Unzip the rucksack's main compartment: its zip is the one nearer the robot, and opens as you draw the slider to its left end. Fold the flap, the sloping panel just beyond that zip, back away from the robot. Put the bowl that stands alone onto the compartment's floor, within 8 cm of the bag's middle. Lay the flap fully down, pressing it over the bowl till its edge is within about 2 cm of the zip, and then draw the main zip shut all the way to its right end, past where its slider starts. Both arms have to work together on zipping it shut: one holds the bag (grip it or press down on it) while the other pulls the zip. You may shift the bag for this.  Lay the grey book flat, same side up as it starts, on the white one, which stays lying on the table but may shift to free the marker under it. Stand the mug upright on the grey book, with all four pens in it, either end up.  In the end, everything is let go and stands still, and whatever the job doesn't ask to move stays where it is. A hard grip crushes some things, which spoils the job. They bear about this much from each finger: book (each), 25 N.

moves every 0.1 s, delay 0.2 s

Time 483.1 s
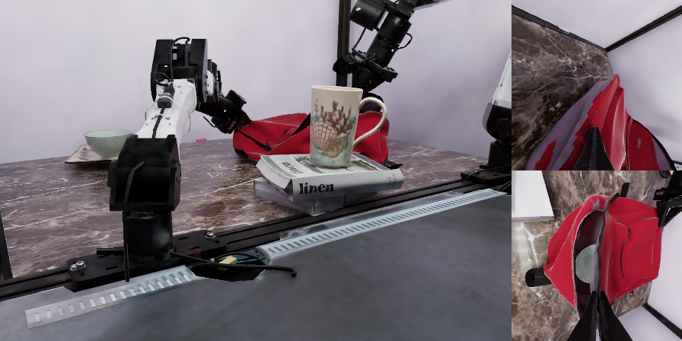C514 R556521520459588524451457576007 L493540564562538569556417495000

R502509495496502497500 L498508498
R502509495496502497500 L498507498
R502509496497502497500 L498507498
R502509496497502497500 L497507498
R502508497497501497500 L498507498
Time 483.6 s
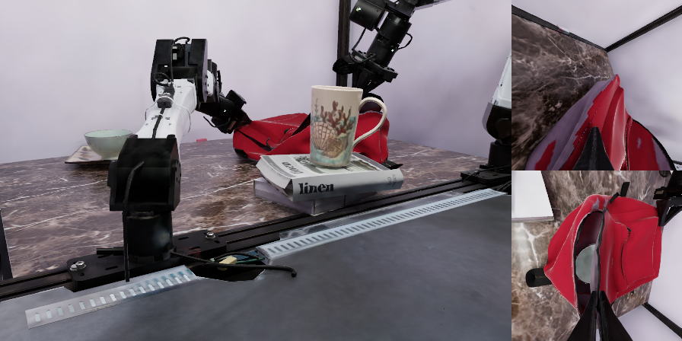C514 R556521520459588524452457576007 L493540564562538569556417495000

R502507497497500498500 L498507498
R502505497 L498507498
R502504497 L498507498
R502503497 L498507498
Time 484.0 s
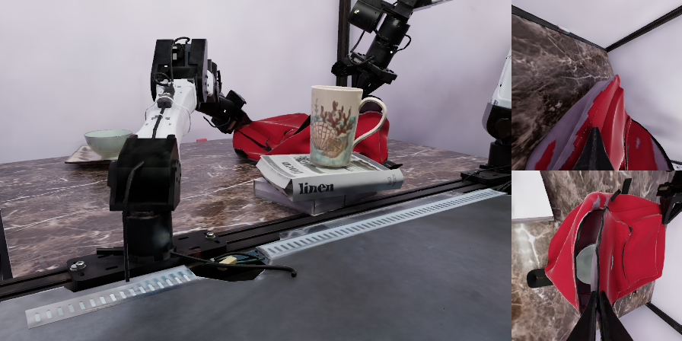C514 R556522520461589524453458578008 L493540564562538569556417496000

R502503498 L498507498
R502502498 L498507498
R502502498 L498507498
R501501498 L497507498
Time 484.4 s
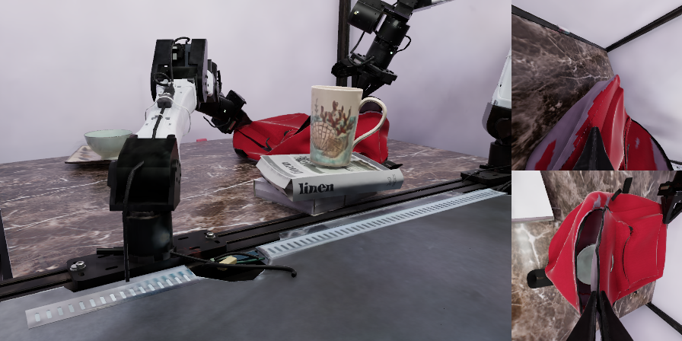C514 R556523519461589524453459578008 L493540564562538569556417496000

R501501498499499499508 L498507498
R501501498 L498507498
R500500498 L498507498
R499498500 L498507498
R498497501 L497507498
R498497501 L498507498
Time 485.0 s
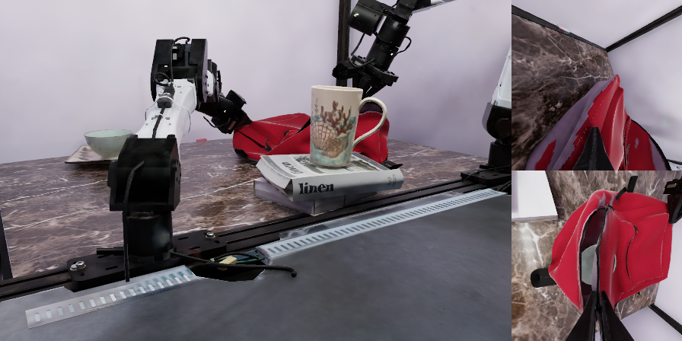C514 R557524519462590522452461578009 L493540564562538569556417496000

R507495497496498495500 L498507498
R515493493492495489500 L498507498
R513486494490494487500 L498507498
R512481496490494488500 L498507498
R508477500491494489500 L498507498
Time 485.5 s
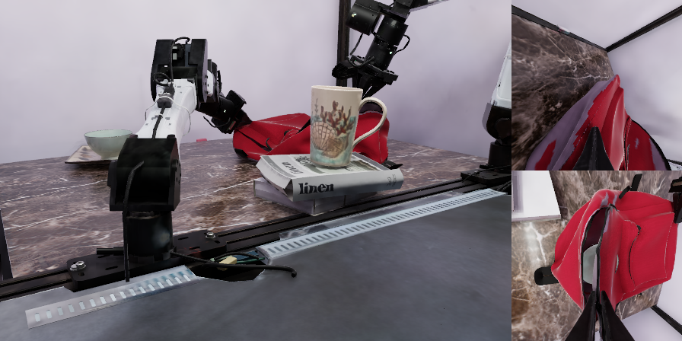C514 R557522518466593517449467579009 L493540564562538569556417495000

R505476503491494490500 L498508498
R500475508493494492500 L498508498
R496475513495494494500 L497507498
R487475519500496499500 L497508498
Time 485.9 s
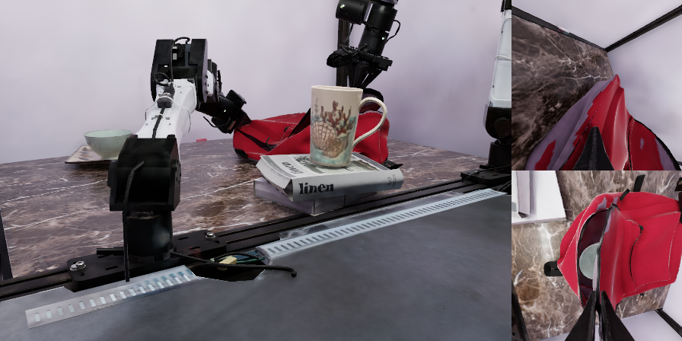C514 R555516521474596508447478582009 L493540564562537569556417495000

R479473525504497504500 L498508498
R476474528508498507500 L497508498
R478477525510498509535 L497508498
R481480522510497509536 L498508498
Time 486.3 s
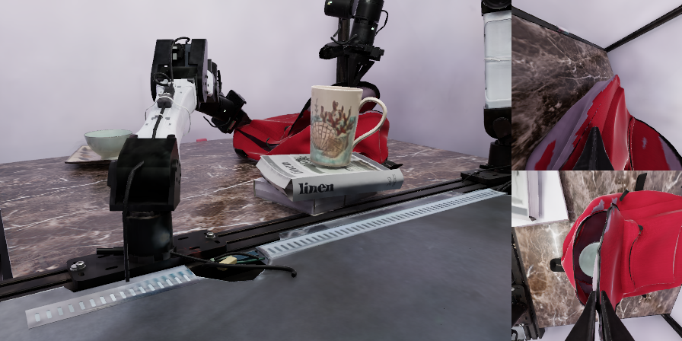C514 R553513524479598501446488583009 L493540564562537569556417495000

R481482520511497510524 L498508498
R477481522512497512500 L498508498
R475482523513497513500 L498507498
R474482524513497513500 L498507498
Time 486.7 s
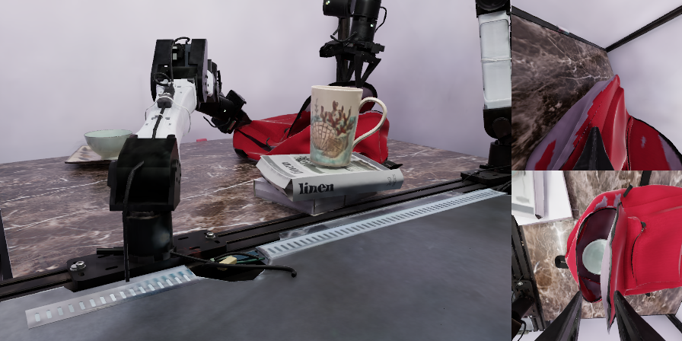C514 R555512523483599499446492584044 L493540564562538569556417495000

R474483523513497513500 L498507498
R468482533517499514512 L498507498
R463482541519500515512 L498506498
R459481548521502515508 L498506498
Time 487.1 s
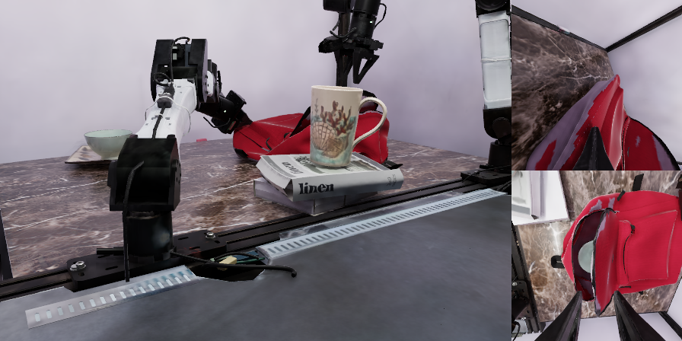C514 R552509526478598504445484582048 L493540564562538569556417496000

R466486539517502512500 L498506498
R466487535518502514500 L498506498
R466485532520502516500 L498506498
R462481535520502518500 L498506498
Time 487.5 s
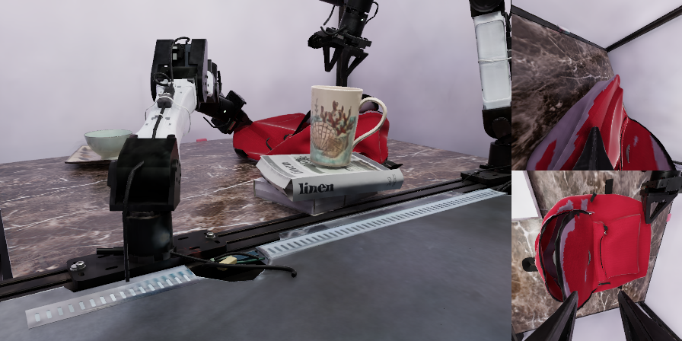C514 R545506536471594517447469579055 L493540564562538569556417496000

R462480537518502518500 L498506498
R463480537516502518500 L498506498
R463484537514502517500 L498506498
R471496533509503511500 L498506498
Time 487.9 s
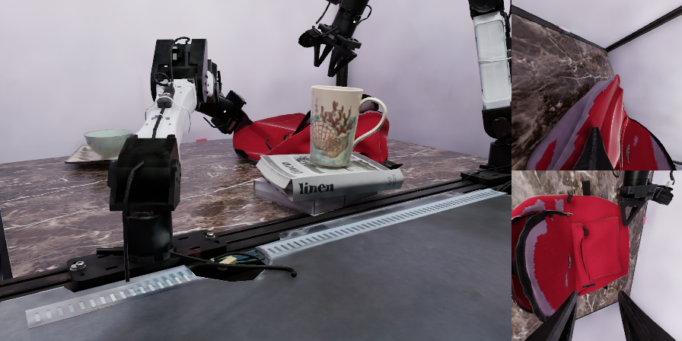C514 R539504543461587529452454574055 L493540564562538569556417496000

R479506527505504506500 L498506498
R494503508501503502500 L498506498
R506495491499502500500 L498506498
R516487477497502499500 L498506498
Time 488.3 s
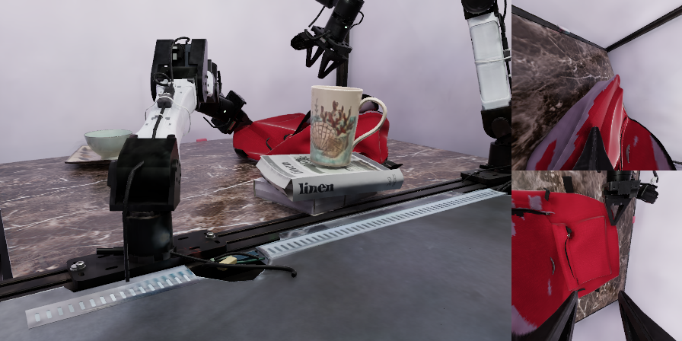C514 R535507549461586532454452574055 L493540564562538569556417496000

R516486478497502500500 L498506498
R515486473496501502500 L498506498
R511490471496500503500 L498506498
R509497471496499502500 L498506498
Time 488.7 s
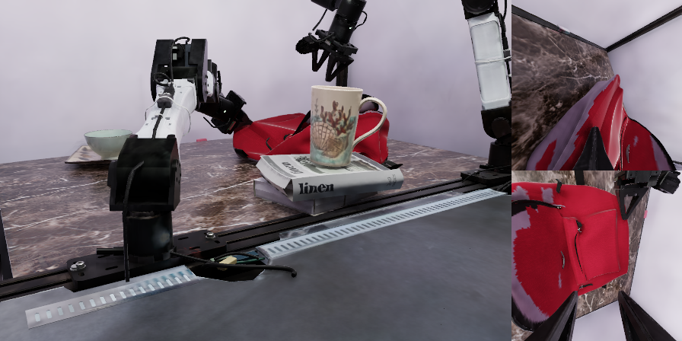C514 R541507545466590529452457577055 L493540564562538569556417496000

R507502472496499502500 L498506498
R505503477496499502500 L498506498
R503501480496500503500 L498506498
R501498483497500504500 L498506498
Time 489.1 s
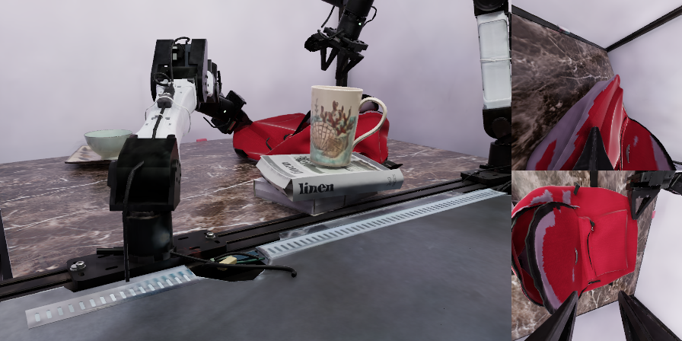C514 R546508538470592524449463577055 L493540564562538569556417496000

R499498484498500504500 L498506498
R499498484498500504500 L498506498
R499499485498500504500 L498506498
R500499485498500504500 L498506498
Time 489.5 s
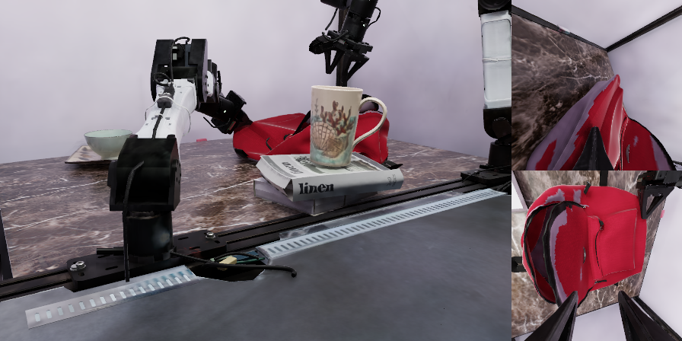C514 R548509536471593522448465578055 L493540564562538569556417496000

R498498487498500504500 L498506498
R496496489499500505500 L498506498
R494496491500500505500 L498506498
R494495492500500506500 L498506498
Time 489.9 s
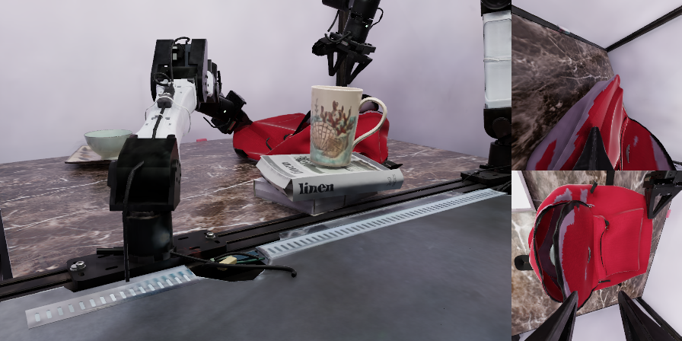C514 R549509534472594520447467578055 L493540564562538569556417496000

R494496492500500506500 L498506498
R494496493500501506500 L498506498
R492494495500501506500 L498506498
R491494498501501505500 L498506498
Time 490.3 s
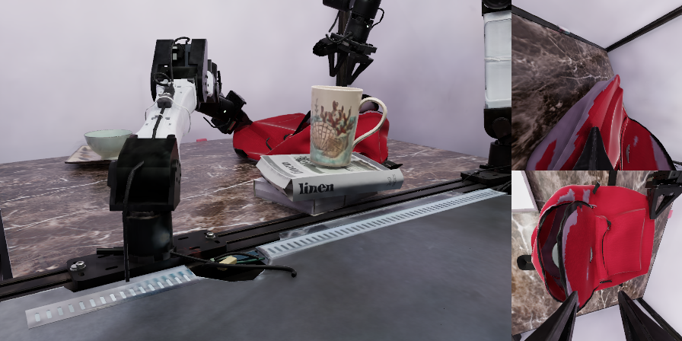C514 R550509532472594520447468578055 L493540564562538569556417496000

R493497501501501504500 L498506498
R495499502 L498506498
R498500502 L498506498
L498506498
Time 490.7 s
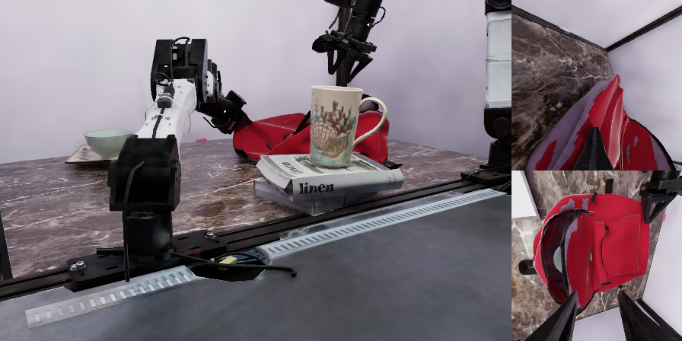C514 R548508532468593520449465579055 L493540564562538569556417496000

L498506498
L498506498
L498506498
R504499496502505505495 L498506498
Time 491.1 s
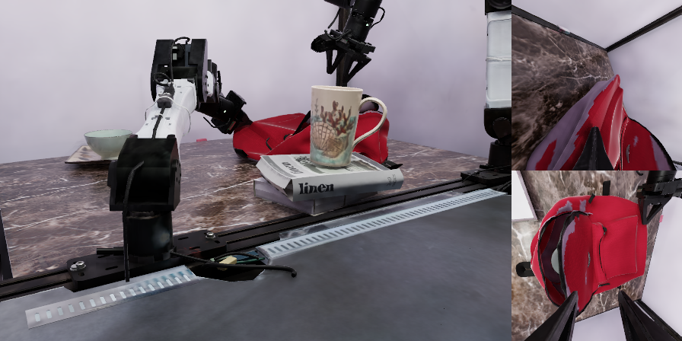C514 R547509532467592521450464579055 L493540564562538569556417496000

R506498491504510511495 L498506498
R514499481504509511492 L498506498
R516496477505507511492 L498506498
R509496487504505508492 L498506498
R502505494504502504492 L498506498
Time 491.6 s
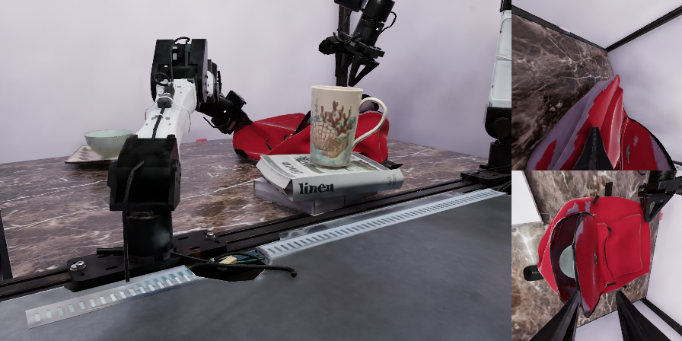C514 R552509525461589523456460581046 L493540564562538569556417496000

R496513500503500502492 L498506498
R493521502503498500492 L498506498
R492520503502498499495 L498506498
R489514507503498501500 L498506498
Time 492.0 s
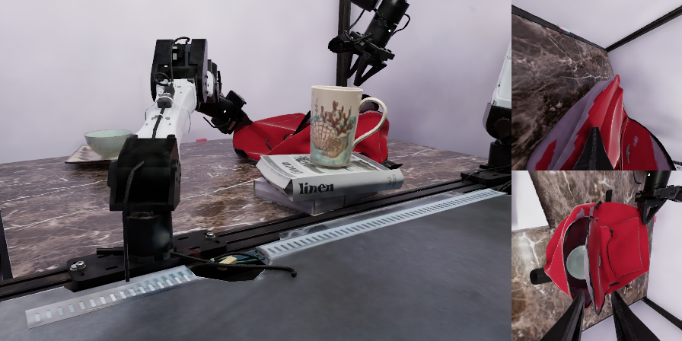C514 R554513522459588524458458580035 L493540564562538569556417496000

R488512508503498501500 L498506498
R490513507503499500500 L498506498
R494514506502499498500 L498506498
R496514506501499497500 L498506498
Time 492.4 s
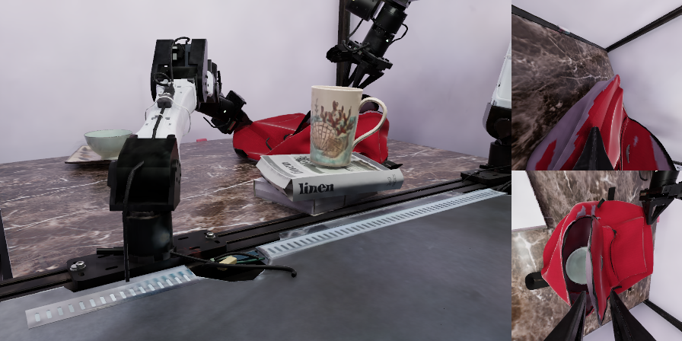C514 R553516522457587525458457580033 L493540564562538569556417496000

R498516505501499495500 L498506498
R500517505501499494500 L498506498
R501518505500499494500 L498506498
R502518505500499494500 L498506498
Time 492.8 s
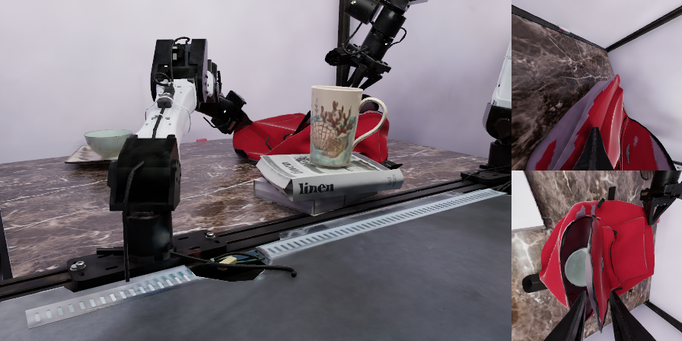C514 R552518522458587525458457580033 L493540564562538569556417496000

R501515505501500495500 L498506498
R499512505501499495500 L498506498
R498510506501499496495 L498506498
R498509506501500496495 L498506498
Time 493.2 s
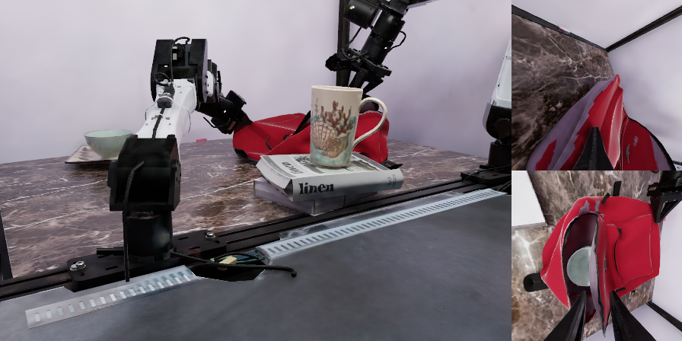C514 R553520522460588524457459580033 L493540564562538569556417496000

R499508506501500497492 L498506498
R499507506502500497492 L498506498
R499505505502499497492 L498506498
R499503504501499498492 L498506498
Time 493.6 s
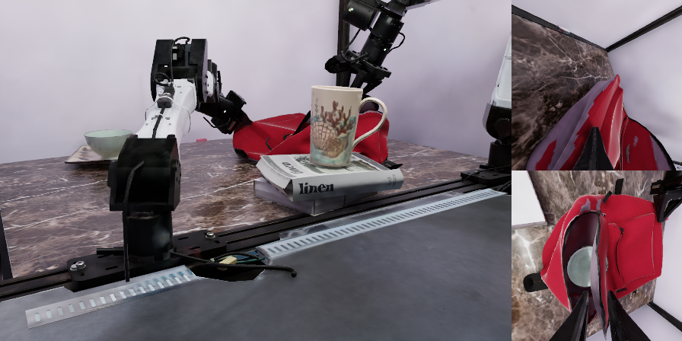C514 R553522522461589523456460580022 L493540564562538569556417496000

R499500504501500499492 L498506498
R499498503501500500492 L498506498
R499496502501501501494 L498506498
R499496502501501501495 L498506498
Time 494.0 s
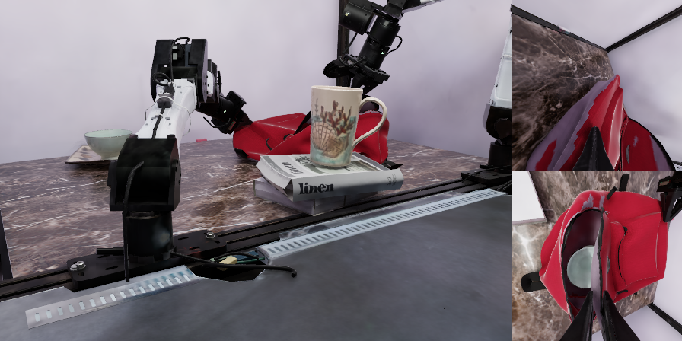C514 R553523523463590523454460579011 L493540564562538569556417496000

R499496502500501501495 L498506498
R499497501500501501495 L498506498
R500498500500501501495 L498506498
R504502496497501499495 L498506498
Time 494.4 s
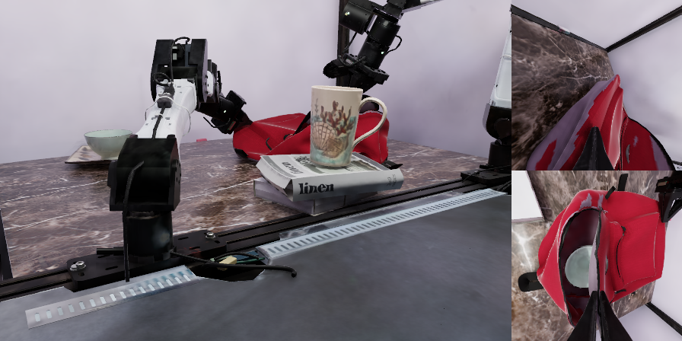C514 R552521524461588526454457578005 L493540564562538569556417496000

R507506493495501498500 L498506498
R509507492494502497500 L498506498
R508507492494502497500 L498506498
R507507492494502498506 L498506498
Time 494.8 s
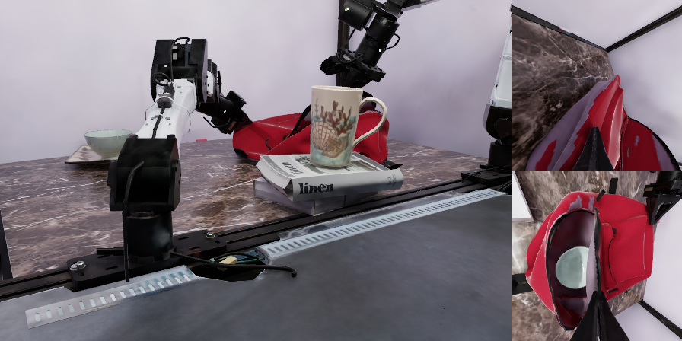C514 R550520526459587529455454576004 L493540564561538569556417496000

R507507492495502498500 L498506498
R507506492495502498500 L498506498
R507506493495501497500 L498506498
R507506493496500497500 L498506498
R507506493496499497500 L498506498
R507506494497499497500 L498506498
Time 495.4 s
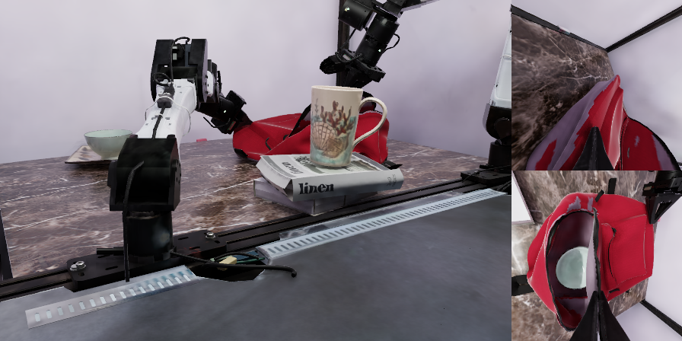C514 R550520525459587528457454578004 L493540564561538569556417496000

R507506494497499497500 L498506498
R507505494497499497500 L498506498
R506505495498499497500 L498506498
R506505495498499497500 L498506498
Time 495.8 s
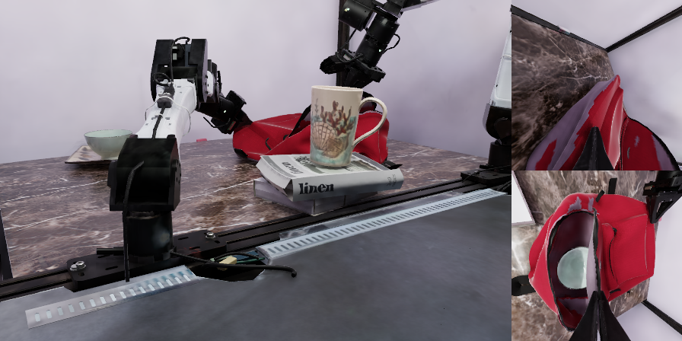C514 R551520525459587527457455579005 L493540564561538569556417496000

R505504496498499497506 L498506498
R505504496499499497500 L498506498
R504503497 L498506498
R502502500 L498506498
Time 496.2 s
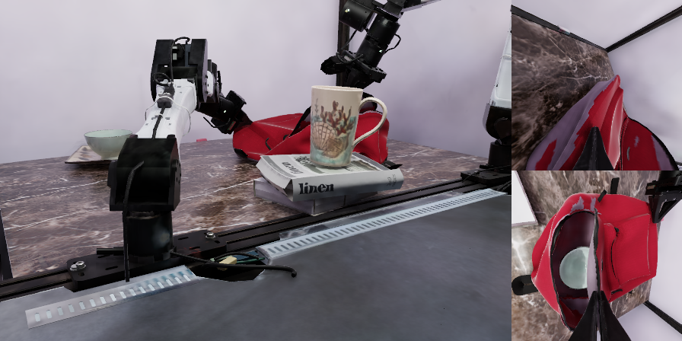C514 R551521524460588525456458579006 L493540564561538569556417496000

R502501501 L498506498
R502501502 L498506498
R502501501 L498506498
R502501502 L498506498
R502501502 L498506498
R502501502 L498506498
R502501502 L498506498
R502501502 L498506498
R502501502 L498506498
R506499499501501498500 L498506498
R509497496501502497500 L498506498
R509495495501503499500 L498506498
R508492493502503500500 L498506498
R507494491503503502500 L498506498
